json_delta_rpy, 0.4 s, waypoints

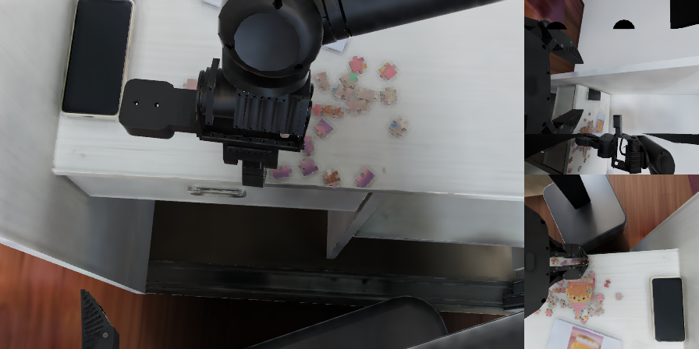R 354 -24 25, 0 -1 -100, 91 -40 0, 14. L 267 234 157, 95 -15 -26, -16 -99 -2, 108. Camera 149 33 797, 24 -7 -97, -30 -95 0

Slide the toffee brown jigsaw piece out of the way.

{"right": {"position": {"x": -0.3, "y": 1.6, "z": -9.3}, "rotation": {"roll": 0.2, "pitch": -0.1, "yaw": -0.8}, "grip": 0.10}}
